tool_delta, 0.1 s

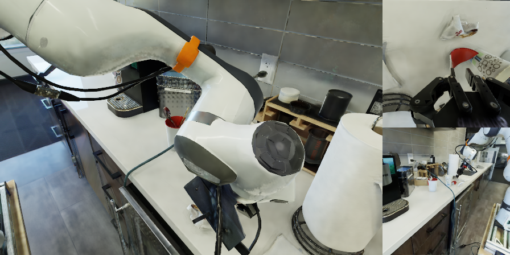R 105 458 390, -2 86 51, -59 -42 69, 29. Camera 548, 1 54 84, 100 -2 0

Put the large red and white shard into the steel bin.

R500486499498496501501
